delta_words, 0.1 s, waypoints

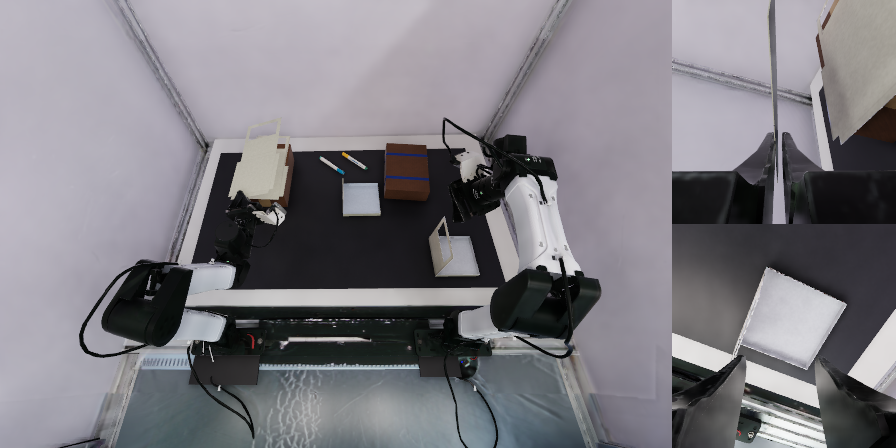R 322 649 397, -18 91 37, 91 1 42, 49. L -293 674 482, 6 -3 100, 32 95 1, 2. Camera 855, -2 87 49, 100 3 0

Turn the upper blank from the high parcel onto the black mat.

R right 1 cw 1 open 1 L right 24 up 15 near 35 tipnear 7 cw 12 tipright 29 close 2
